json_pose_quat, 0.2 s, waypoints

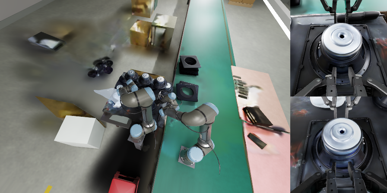R 436 220 76, -1 56 -83, 100 -3 -3, 32. L 442 380 75, -4 -59 -81, -100 3 3, 32. Camera -263 91 1304, 51 19 -84, 37 -93 1
{"right": {"position": [0.436, 0.220, 0.076], "rotation": [0.213, -0.689, -0.663, -0.201], "gripper": 0.032}, "left": {"position": [0.442, 0.380, 0.075], "rotation": [0.232, 0.664, -0.680, 0.208], "gripper": 0.032}}

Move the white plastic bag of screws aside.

{"right": {"position": [0.437, 0.210, 0.086], "rotation": [0.214, -0.690, -0.663, -0.198], "gripper": 0.024}, "left": {"position": [0.441, 0.389, 0.086], "gripper": 0.052}}
